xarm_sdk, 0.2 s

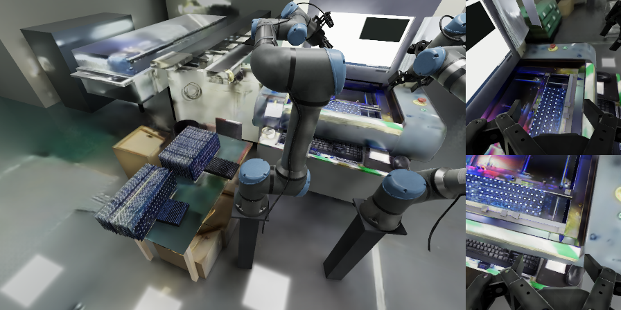R 377 -332 600, 44 -2 -90, 0 -100 2, 88. L 554 -68 691, 17 -81 -56, -97 -5 -22, 88. Camera -579 292 1007, 74 8 -67, 11 -99 0
right.set_servo_cartesian([376.8, -332.1, 599.9, 178.5, -26.1, 0.5])
right.set_gripper_position(850)
left.set_servo_cartesian([554.2, -67.8, 690.9, -158.2, -53.2, -104.9])
left.set_gripper_position(850)

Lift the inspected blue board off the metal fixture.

right.set_servo_cartesian([383.3, -325.6, 593.6, 180.2, -24.8, 0.1])
left.set_servo_cartesian([555.0, -67.7, 691.0, -158.0, -53.2, -105.1])
